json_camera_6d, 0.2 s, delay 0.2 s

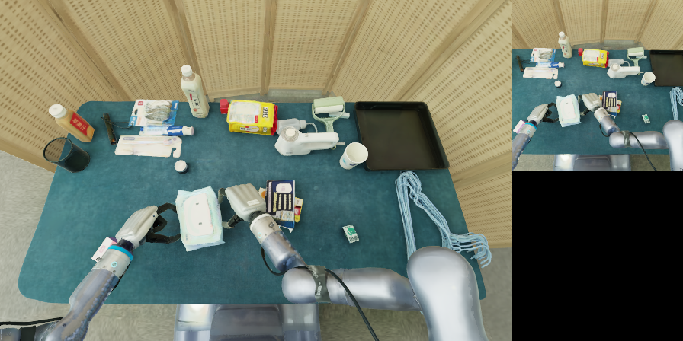R -93 122 670, -77 41 48, -20 -88 44, 59, tips -13 87 138, -20 137 150, -25 79 87, -35 84 69, -49 88 54. L -223 153 661, 71 15 69, -24 -87 43, 57, tips -13 77 141, -4 124 160, 12 71 98, 28 78 86, 43 82 74. Camera 765, 1 -36 -93
{"right": {"position": [-0.093, 0.122, 0.670], "rotation": [-0.605, -0.241, -0.759, -0.196, -0.879, 0.435], "gripper": 0.059, "thumb": [-0.013, 0.087, 0.138], "index": [-0.020, 0.137, 0.150], "middle": [-0.025, 0.079, 0.087], "ring": [-0.035, 0.084, 0.069], "little": [-0.049, 0.088, 0.054]}, "left": {"position": [-0.223, 0.153, 0.661], "rotation": [-0.663, 0.477, 0.577, -0.245, -0.867, 0.435], "gripper": 0.057, "thumb": [-0.013, 0.077, 0.141], "index": [-0.004, 0.124, 0.160], "middle": [0.012, 0.071, 0.098], "ring": [0.028, 0.078, 0.086], "little": [0.043, 0.082, 0.074]}}

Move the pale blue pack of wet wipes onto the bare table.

{"right": {"position": [-0.050, 0.228, 0.649], "rotation": [-0.590, -0.277, -0.758, -0.163, -0.879, 0.448], "gripper": 0.057, "thumb": [-0.013, 0.087, 0.138], "index": [-0.020, 0.137, 0.150], "middle": [-0.025, 0.079, 0.087], "ring": [-0.035, 0.084, 0.069], "little": [-0.049, 0.088, 0.054]}, "left": {"position": [-0.157, 0.243, 0.644], "rotation": [-0.656, 0.433, 0.619, -0.164, -0.882, 0.443], "gripper": 0.056, "thumb": [-0.013, 0.077, 0.141], "index": [-0.004, 0.124, 0.160], "middle": [0.012, 0.071, 0.098], "ring": [0.028, 0.078, 0.086], "little": [0.043, 0.082, 0.074]}}
